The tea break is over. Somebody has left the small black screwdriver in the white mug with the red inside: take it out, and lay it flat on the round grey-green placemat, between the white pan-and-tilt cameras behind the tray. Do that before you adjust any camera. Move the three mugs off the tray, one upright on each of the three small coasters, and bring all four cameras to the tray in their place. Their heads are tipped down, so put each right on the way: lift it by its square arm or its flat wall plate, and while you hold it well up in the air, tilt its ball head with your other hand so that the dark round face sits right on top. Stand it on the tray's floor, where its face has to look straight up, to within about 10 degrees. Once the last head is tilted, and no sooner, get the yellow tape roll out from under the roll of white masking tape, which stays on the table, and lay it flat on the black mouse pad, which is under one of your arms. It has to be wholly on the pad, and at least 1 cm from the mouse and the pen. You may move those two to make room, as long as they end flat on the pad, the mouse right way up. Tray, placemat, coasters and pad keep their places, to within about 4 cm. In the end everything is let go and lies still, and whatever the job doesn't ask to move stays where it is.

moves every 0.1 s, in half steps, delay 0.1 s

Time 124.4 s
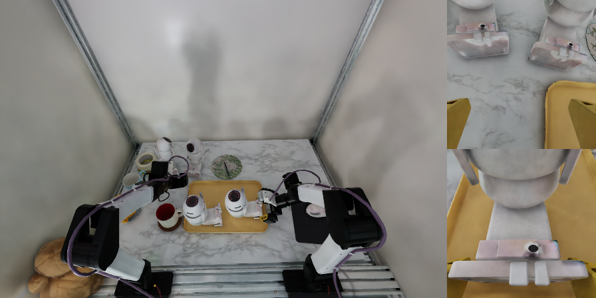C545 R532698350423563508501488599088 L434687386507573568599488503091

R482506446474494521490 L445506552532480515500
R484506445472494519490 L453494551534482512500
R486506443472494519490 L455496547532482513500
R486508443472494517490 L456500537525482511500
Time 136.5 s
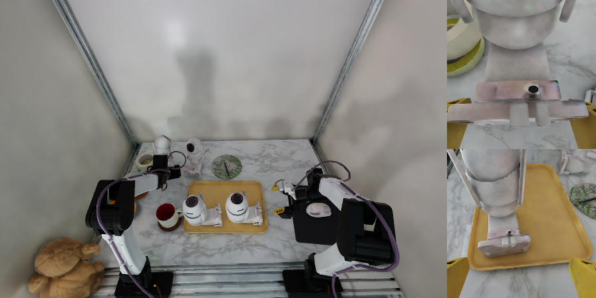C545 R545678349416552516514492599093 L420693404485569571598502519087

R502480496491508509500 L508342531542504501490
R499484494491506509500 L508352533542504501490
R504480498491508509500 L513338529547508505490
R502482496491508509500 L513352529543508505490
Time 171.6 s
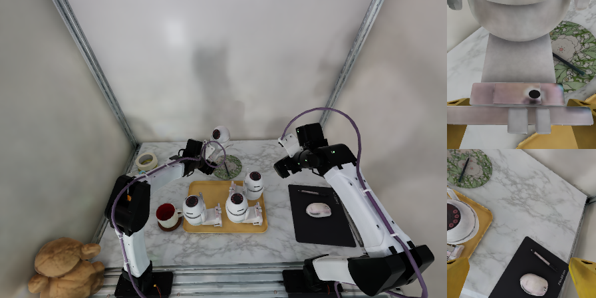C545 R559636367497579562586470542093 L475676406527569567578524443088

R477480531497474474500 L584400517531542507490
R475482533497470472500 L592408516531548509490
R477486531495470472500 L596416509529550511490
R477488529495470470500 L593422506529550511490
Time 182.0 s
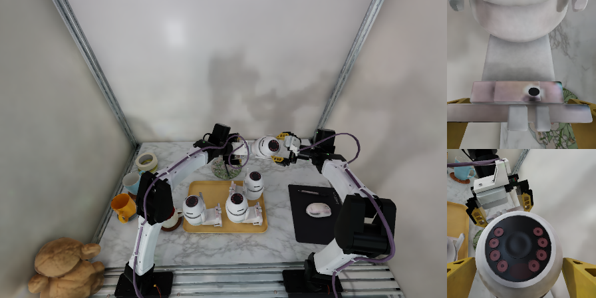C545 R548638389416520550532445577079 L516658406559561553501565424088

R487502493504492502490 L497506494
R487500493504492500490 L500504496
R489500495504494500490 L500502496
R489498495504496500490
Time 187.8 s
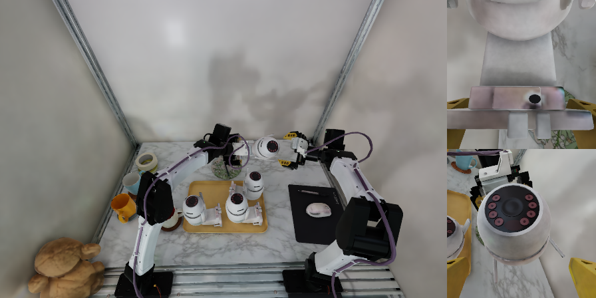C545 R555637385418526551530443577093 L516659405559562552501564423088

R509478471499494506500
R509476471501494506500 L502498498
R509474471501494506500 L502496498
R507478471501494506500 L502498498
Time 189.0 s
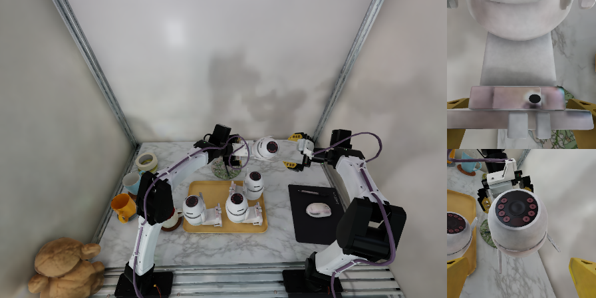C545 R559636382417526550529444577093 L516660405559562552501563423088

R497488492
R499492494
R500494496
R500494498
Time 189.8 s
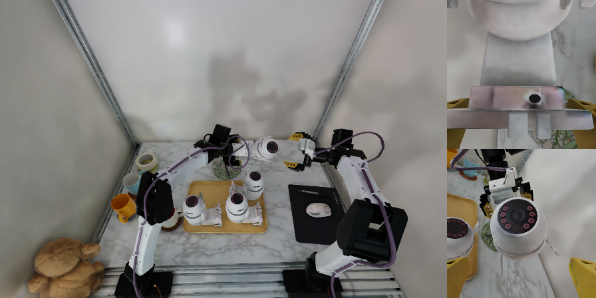C545 R558634380416524549529444578093 L516660405559562552501563423088

hold
R504506496492512501500 L472490497491500493490
R509510487486522502500 L443482496483500488490
R510514485482528502500 L433480493478500486490
R517522490478534502500 L417488493472500485490
R522530500476538503500 L418504483468502485490
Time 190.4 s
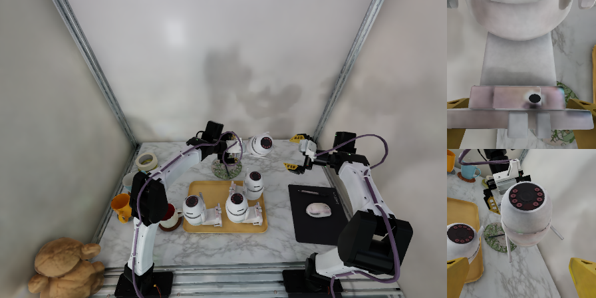C545 R557632376419525553535448578093 L509655406562561550504561421088

R525536503474538503500 L430524472464506488490
R527534505474540503500 L431542461460508488490
R528532503474542503500 L433550455458510489490
R527532503476540503500 L436552453459510491490
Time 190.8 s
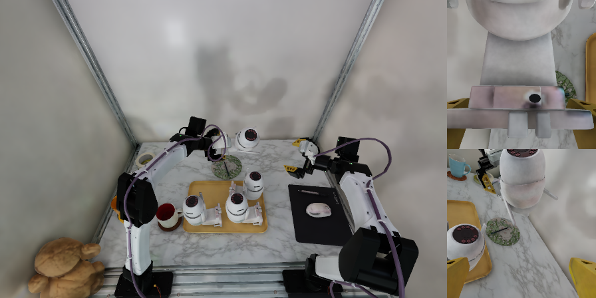C545 R559634373426529561547457577093 L495652405566561544508552415088

R526532501476542503500 L436556451459512492490
R528534501476542501500 L437560445461514492490
R526534501476540501500 L447562439461516494490
R526534501476542503500 L448572433459518496490
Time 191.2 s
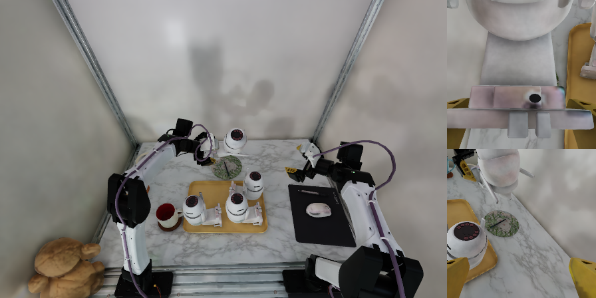C545 R561635370436534569560465572093 L484657401568564535510540409088

R524540497472542503500 L452576431459520496490
R522544496472540505500 L458578428459520496490
R523542493470540505500 L457586422457520497490
R525544491468542506500 L461590418455522497490
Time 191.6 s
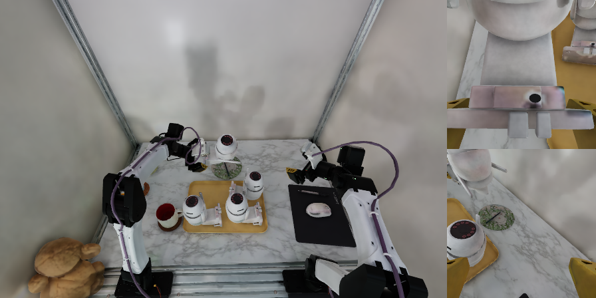C545 R563635368447539575571472564093 L475663397569567526507530405088

R523544491470540503500 L467588419453522497490
R523544489470542503500 L470596415450522500490
R525546489470544503500 L474610412446524500490
R525544489470542503500 L478620412444522500490
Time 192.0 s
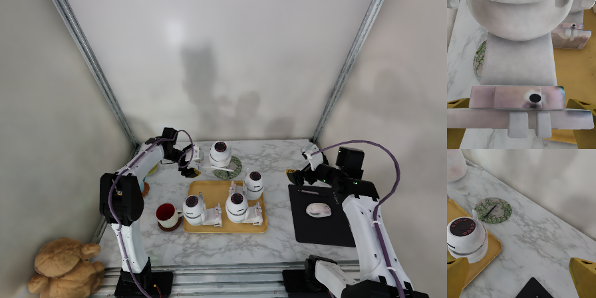C545 R565637365458546578581480556093 L468668392569570517500524403088

R529544489470544503500 L482638409445518498490
R528540495476534503500 L489624419449514496490
R528534495478536500500 L491624419453510495490
R526526495482534500500 L492610430461508492490
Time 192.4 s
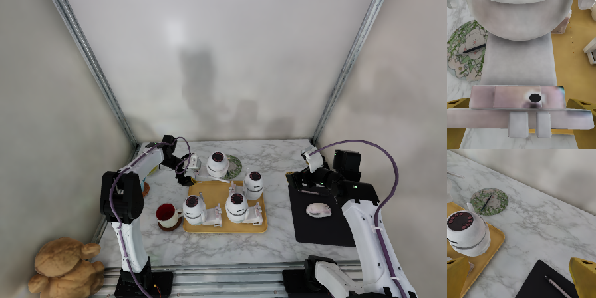C545 R566641362467555577588489546093 L464679385567574507494515401088

R525524491480540500500 L495614438465506492490
R527518489480542500500 L498606448467506492490
R529514491482542500500 L504594459471506491490
R528506499488534497500 L506582461469506489490
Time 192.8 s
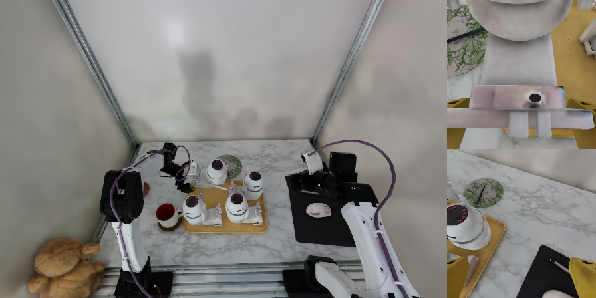C545 R567644359475562575593494536093 L463687382567574505494512401088

R530506497488536497500 L505584455465504490490
R528506495488536497500 L504586449463504492490
R525508493486536498500 L504586445463504492490
R526506497490532497500 L504582443461504492490
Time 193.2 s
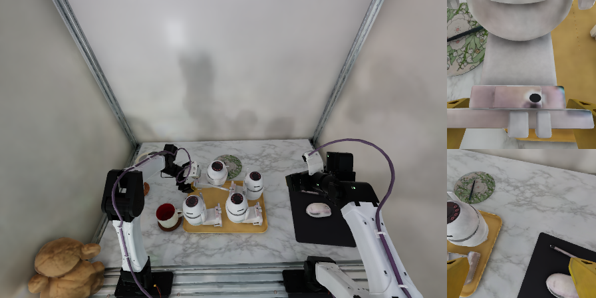C545 R568645356484568571597498523093 L463690384567574507493516401088

R526504499490532497500 L504578443461504492490
R526506499490532497500 L504574445461504492490
R526508497487534495500 L504576443461504492490
R526510499487534495500 L504576441461504492490
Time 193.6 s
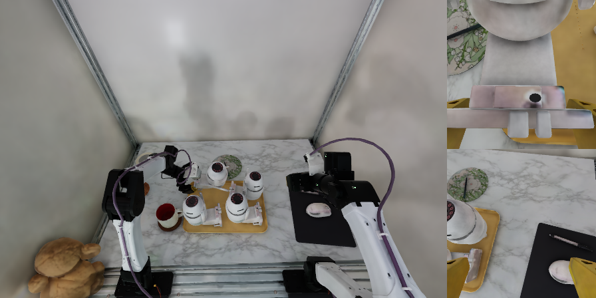C545 R569645354490572568599501513093 L463692384567574508493516402088

R525512503489528495500 L503574439459506492490
R523510509493522495500 L504572441459506492490
R522510514497516492500 L504570441459504492490
R518506516499512492500 L504564441461504490490
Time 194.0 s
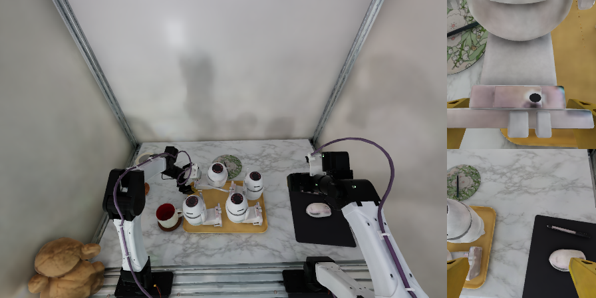C545 R570646352495575565600503505093 L463694384567574507493516401088

R516504518499510492500 L504562443461504492490
R514504517499510492500 L504558443463504492490
R514502515501508494500 L503546451469504493490
R511498511504506496500 L501528458475502497490
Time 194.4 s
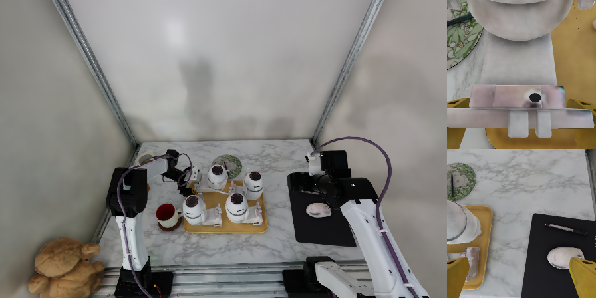C545 R571647353498577564600501502093 L464699382569573501492509401088

R507494509504504498500 L501510470482502498490
R505494509 L500500480488500499490
R501494510 L501498488492500499490
R499494508 L500500496
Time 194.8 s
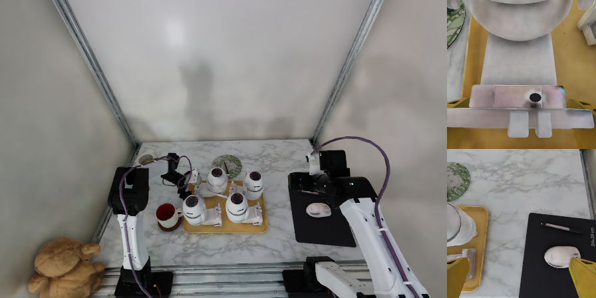C545 R573647353501577564600499500093 L464701378570571495492501400088

R499494506
R498496502
L498500504
L499498506
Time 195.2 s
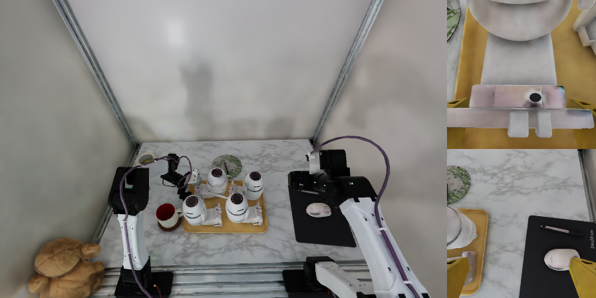C545 R573647354501576565600499500093 L464701376570571493492499400088

L499498506
L501498506
L500498504
L500498504
L500498504
L500498504502500502514
L500498504502500502506
L500498504502500502505
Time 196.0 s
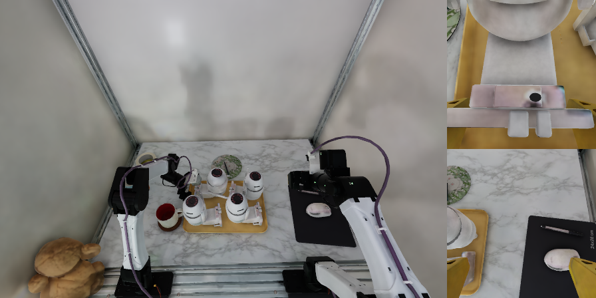C545 R573647354501576565600499500093 L464701377571570493492499400089

L494506501
L492512497501500508500
L492512497501500508500
L484494498501500508500
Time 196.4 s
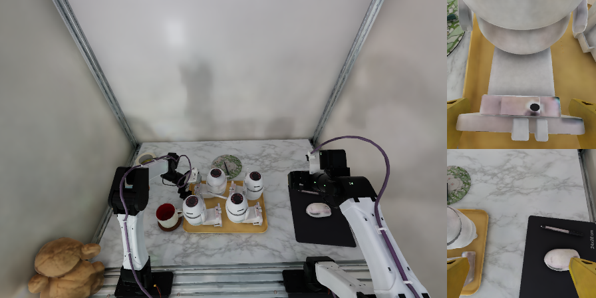C545 R573647354501576565600499500093 L465700377572569494492500400092

L478476498501500508500
L468446498501500508500
L460418500503500506500
L451408508501486506500
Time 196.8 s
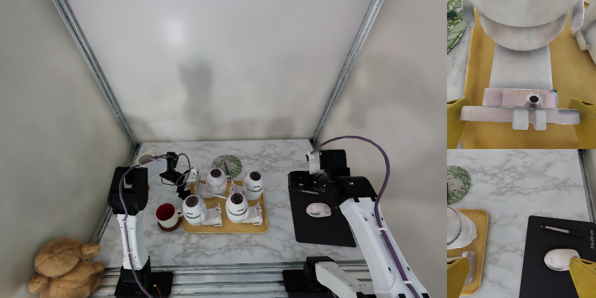C545 R573647354501576565600499500093 L463698378571570493492499400092

L447406510501472508500
L436424517497460508500
L427440528493452511500
L420464537491448509500
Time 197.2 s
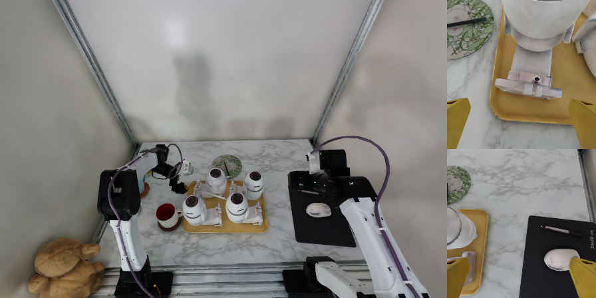C545 R573647354501576565600499500093 L456686381571571502502501400092

L417476545491446511500
L438480539497460508500
L439478547501462510500
L434474558505460509500
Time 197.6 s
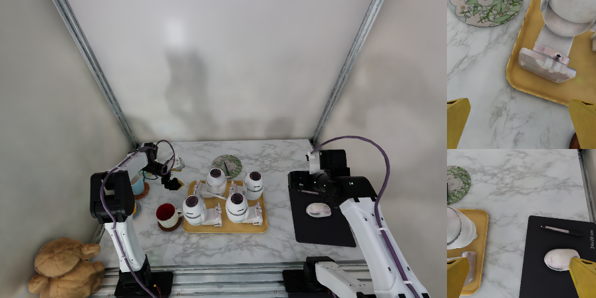C545 R573647354501576565600499500093 L444685386566574513527493404092

L440474555507464509500
L430482558507462509500
L426490561505460511500
L434492558505464509500
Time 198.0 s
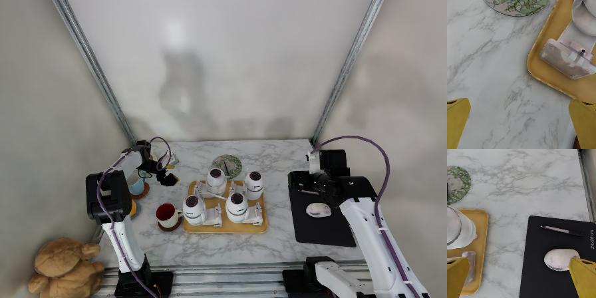C545 R573647354501576565600499500093 L436683391561575523543492410092

L426498563503462512500
L423508565501460510500
L428516562501462510500
L422526563499460508500
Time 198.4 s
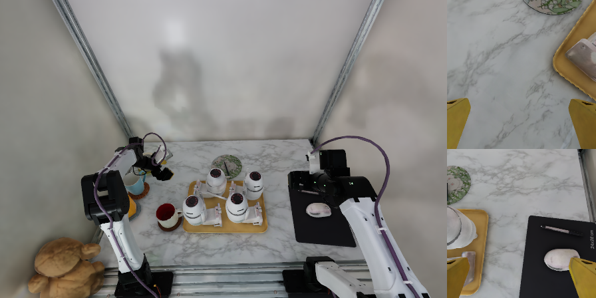C545 R573647354501576565600499500093 L427681398554577534558495419092

L419530565497460510500
L421526565499462510500
L415526568501460510500
L415526566499460510500
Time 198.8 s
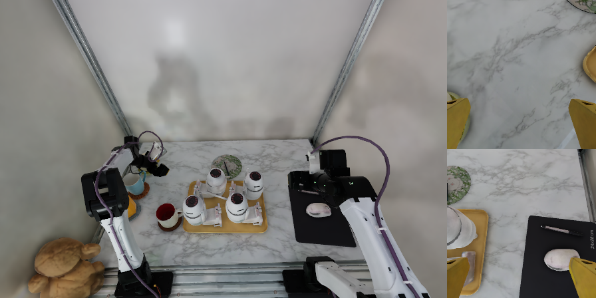C545 R573647354501576565600499500093 L418684405547579539570494428092

L417526566499460510500
L434522554501470510500
L443522545501474508500
L448520542501476508500
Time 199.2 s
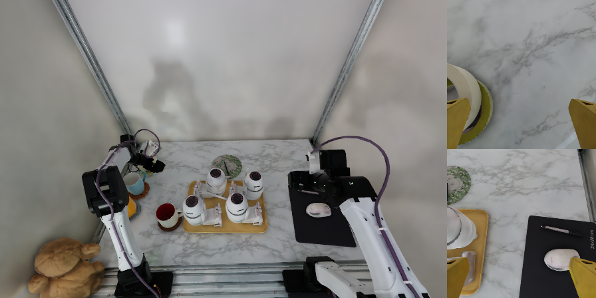C545 R573647354501576565600499500093 L408687412538581545580495440092

L447520544503478508500
L448520538503478508500
L451518534503480508500
L457516533503482508500
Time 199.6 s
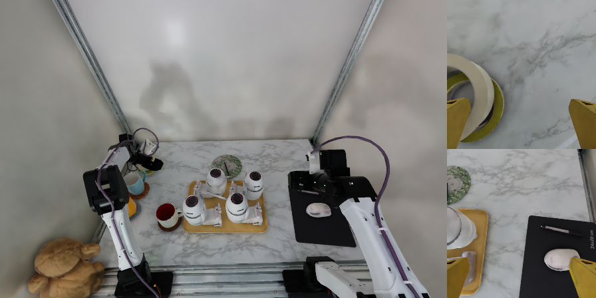C545 R573647354501576565600499500093 L404688415534582547585495447092

L462514534503484510500
L461514532503486510500
L461516530503486508500
L463516528503486508500
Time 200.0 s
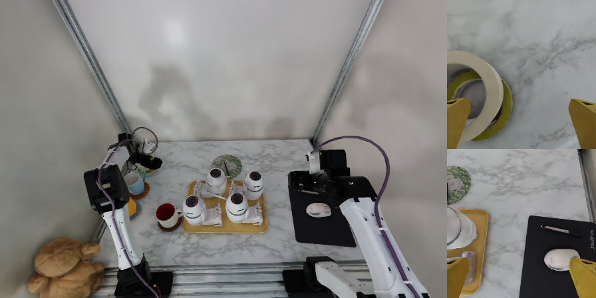C545 R573647354501576565600499500093 L401689417531582548587496452092

L466516522503488508500
L472516519503490508500
L476514519505492508500
L476512519505492506500
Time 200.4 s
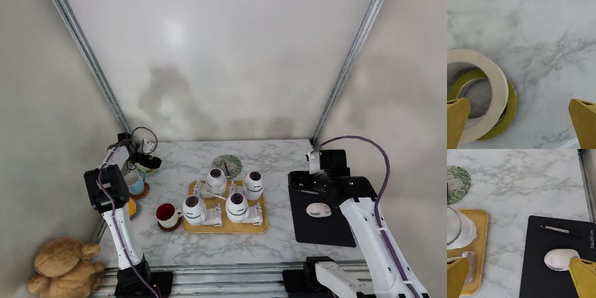C545 R573647354501576565600499500093 L399689418529583548588496454092

L476512519505492506500
L478514517503494506500
L479514514503494506500
L485508512502496504500
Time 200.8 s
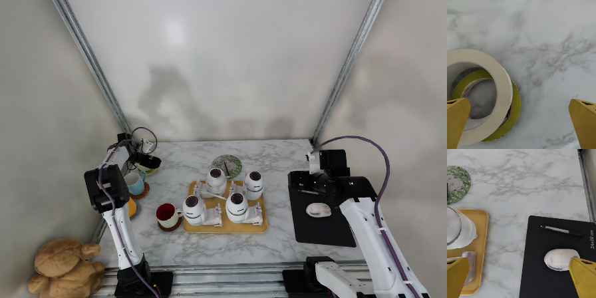C545 R573647354501576565600499500093 L398690419527582549589497455092

L493500509
L497494506
L500496502
L500496502
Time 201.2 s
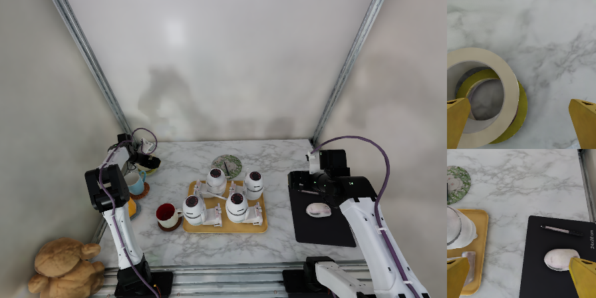C545 R573647354501576565600499500093 L396691421525582551590499457092

hold
hold
L502502498
L504504496
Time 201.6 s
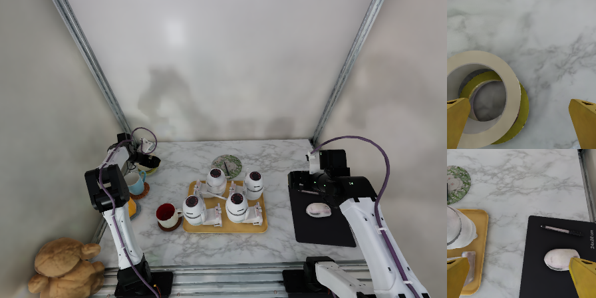C545 R573647354501576565600499500093 L396691421525582552590500457092

L504504496
L500512502498500500463
L497520508498500500463
L498530516498502500479
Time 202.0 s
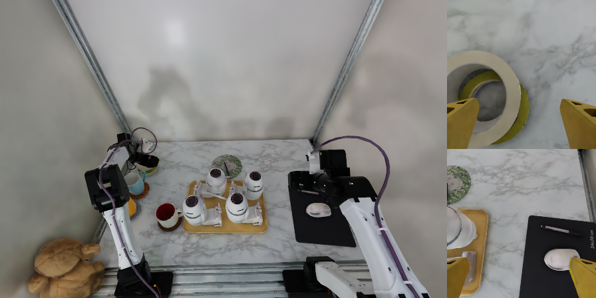C545 R573647354501576565600499500093 L396691421525582551590500457075

L500534520
L502528518502502498500
L506520515
L506512517506504497500
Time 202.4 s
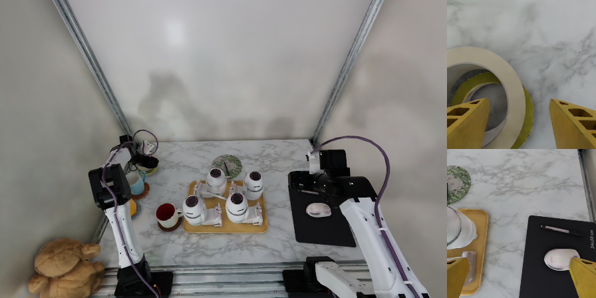C545 R573647354501576565600499500093 L396697423526583549590498457055

L508510519506504497500
L510512519506504497500
L510510517504504496500
L512508517504504496500
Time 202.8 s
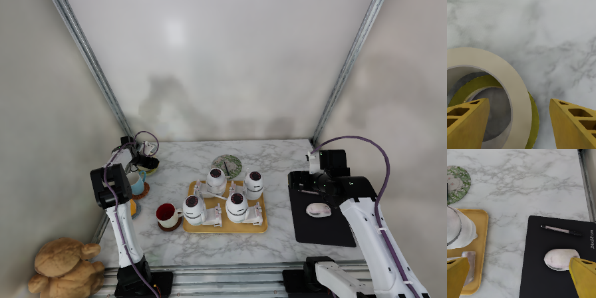C545 R573647354501576565600499500093 L395700424526583550590498457055

L513502513506504495500
L515498508504504496500
L515496506504504496500
L517498504502504496500
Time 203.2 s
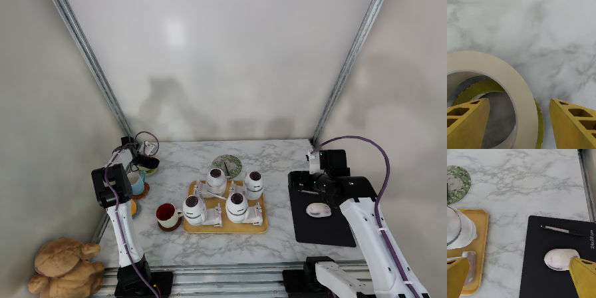C545 R573647354501576565600499500093 L395701426525582551590499457055

L517498504502504496500
L517498504502504496500
L512498503502504496500
L508498503
L506500501
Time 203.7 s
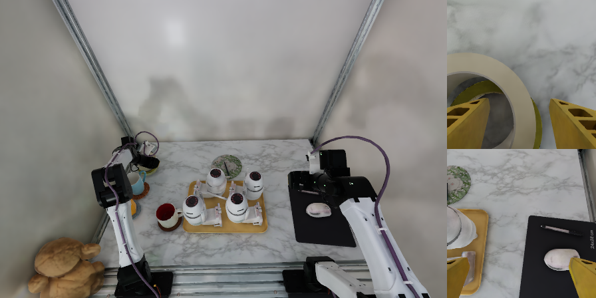C545 R573647354501576565600499500093 L395701426527582551590498456055

L504500502
hold
hold
hold
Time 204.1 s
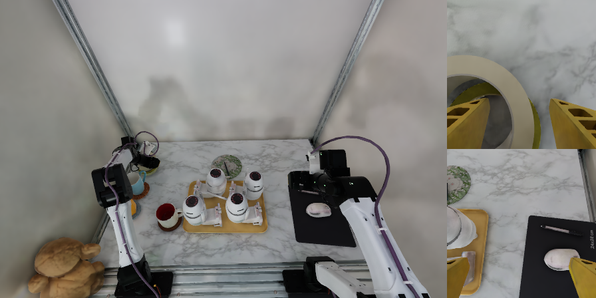C545 R573647354501576565600499500093 L396700426528581551590497456055

R502500500500500500495 L502500500500500500460
R500500500500500500495 L502500500500500500460
L502500500500500500464
L500500500500500500478
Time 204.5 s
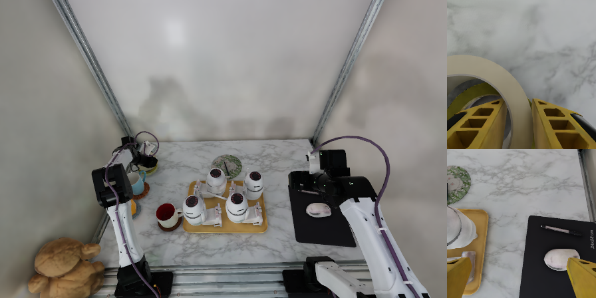C545 R573647354501576565600499500089 L396700426528581551589497455022

L500500500500500500479
L500500500500500500479
R510514499500512500500 L500470500
R520528498500524500500 L500440500
R524536499498530502500 L500424500
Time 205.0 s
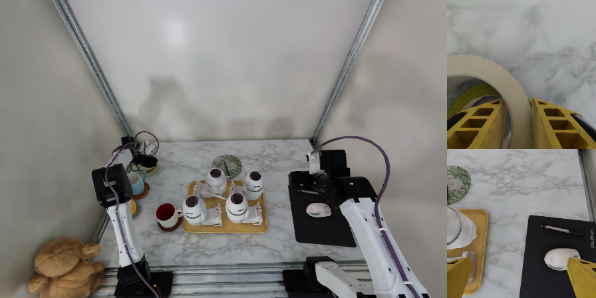C545 R573648353501576565600500498089 L396699427528581551589497455022

R535540504500542502500 L521426488
R541538509504550502500 L541440471494500501490
R545544511506556501500 L564456457490498501490
R549544511506560501500 L573452450492498503490
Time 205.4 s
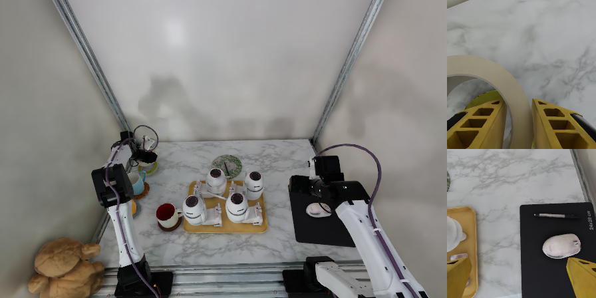C545 R576656351511580560598500481089 L399693428529581551589497455022

R551542510508562499500 L569446448499494506490
R551542510508564499500 L559446453505492508490
R551548510506564499500 L550452460509490509490
R551552510504564500500 L545458467511490509490
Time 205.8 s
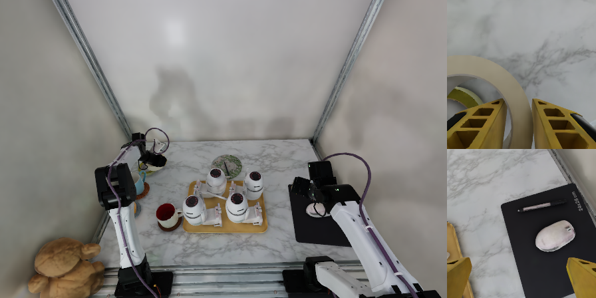C545 R582663350526580554590501455089 L413694419531584544588493453022

R551552508504564500500 L543464467513490509490
R551552506504564498500 L542466465513492509490
R553552504504564498500 L540468465515492508490
R552554500504564498500 L541468467517492508490
